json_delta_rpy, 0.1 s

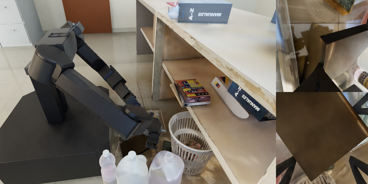R 443 -157 -271, 2 35 -94, 36 87 34, 100. L 390 -45 -291, 14 -43 -89, -4 -90 43, 0. Camera 252 -850 573, 12 82 -56, 99 -14 0

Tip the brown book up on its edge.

{"right": {"position": {"x": -3.9, "y": -0.5, "z": 6.4}, "rotation": {"roll": -0.3, "pitch": 0.6, "yaw": 0.5}}, "left": {"position": {"x": -4.2, "y": -0.5, "z": 7.2}, "rotation": {"roll": 0.0, "pitch": 0.2, "yaw": 0.0}}}
